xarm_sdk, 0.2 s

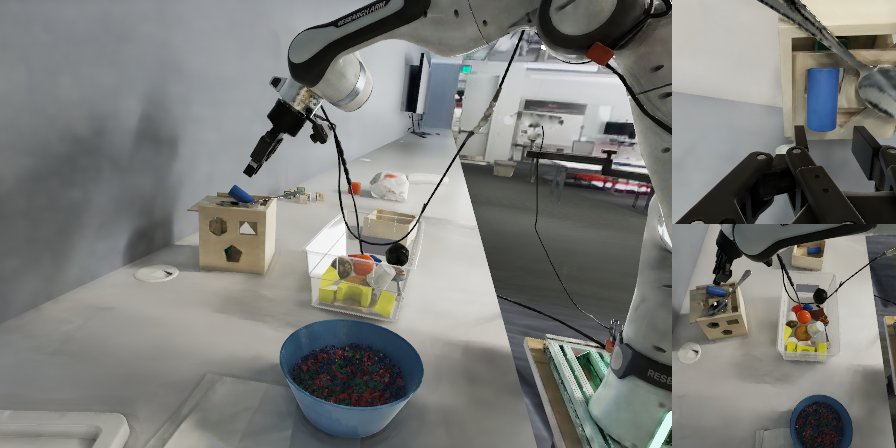R 767 -169 207, 52 12 -85, -23 97 0, 38. Camera 355 626 359, 24 -93 -29, -96 -27 8
arm.set_servo_cartesian([767.3, -169.2, 206.7, 179.9, 32.2, -166.8])
arm.set_gripper_position(371)

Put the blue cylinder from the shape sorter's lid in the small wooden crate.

arm.set_servo_cartesian([773.5, -165.8, 190.7, 179.8, 32.7, -165.7])
arm.set_gripper_position(370)
